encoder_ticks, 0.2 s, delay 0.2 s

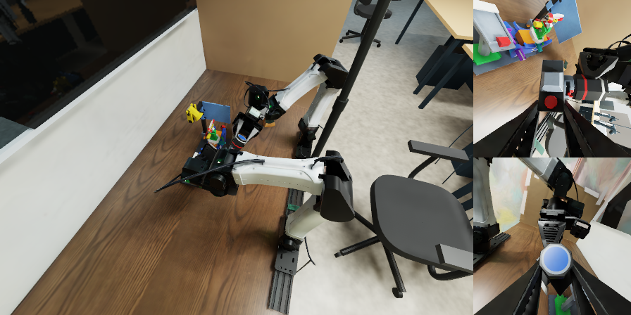R joints 27 82 38 45 -59 -25, 253 47 266, 6 100 -1, 90 -5 43, 38. L joints 1 80 68 -69 59 16, 257 113 236, 10 -85 -52, -37 -52 77, 33. Camera 117 508 782, 19 -59 -79, -95 -31 0
2360,2980,2479,2555,1374,1763,38,2061,2963,2823,1260,2717,2226,33

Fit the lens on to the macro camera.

2365,2986,2476,2561,1385,1763,26,2062,2964,2824,1258,2717,2227,19
